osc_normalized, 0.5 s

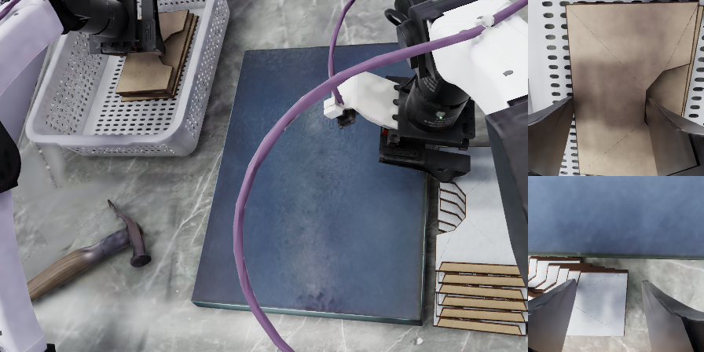R 351 -159 51, 1 31 -95, 100 0 1, 62. L 576 328 40, 56 3 -83, -2 -100 -5, 67. Camera -19 -189 717, 43 33 -84, 13 -95 -30

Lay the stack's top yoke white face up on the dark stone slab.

[0.001, 0.000, 0.002, -0.003, 0.011, 0.000, -0.45, 0.000, 0.000, 0.000, 0.000, 0.000, 0.000, 0.39]
